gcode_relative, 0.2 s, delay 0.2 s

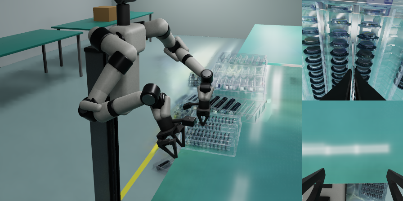R 411 -331 229, 46 1 -89, 1 -100 0, 89. L 362 240 92, 0 -2 -100, -14 99 -2, 6. Base. Camera 746 -1402 830, -36 87 -34, 92 38 0

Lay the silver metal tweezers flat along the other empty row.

T1 G91 G1 X0.0 Y0.0 Z0.0 A0.0 B0.0 C0.0 S89.6
T2 G91 G1 X1.0 Y30.0 Z0.6 A0.0 B-0.1 C-1.0 S0.9
